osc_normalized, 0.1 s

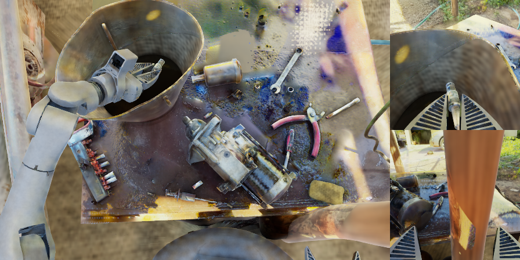R 288 -251 143, 94 2 -35, 1 -100 -3, 119. L 730 282 252, 65 -38 -66, -54 -84 -4, 19. Camera 257 89 1132, 32 6 -94, 11 -99 -2

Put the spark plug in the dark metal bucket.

[0.000, 0.000, 0.000, 0.000, 0.000, 0.000, -0.98, 0.014, -0.001, -0.016, 0.004, 0.004, 0.009, 1.00]
